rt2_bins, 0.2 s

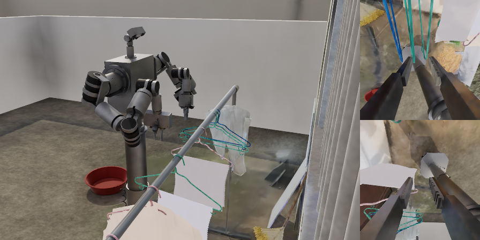R 294 -285 1443, -1 11 -99, -100 0 1, 26. L 312 119 1422, 8 -25 -96, -7 -97 25, 26. Camera 930 -1742 2125, -31 89 -34, 94 33 0

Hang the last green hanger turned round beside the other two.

0 128 128 128 128 128 128 171 129 129 128 128 128 128 169
